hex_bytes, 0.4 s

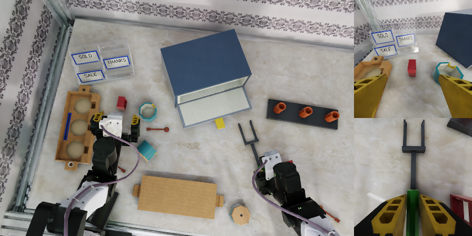R 280 928 53, -13 86 50, 96 -1 27, 20. L -189 868 222, 4 37 93, 99 7 -7, 93. Camera 946, 0 97 24, 100 0 0

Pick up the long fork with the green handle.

7D980581F8027F2800FFF800800800800800800000
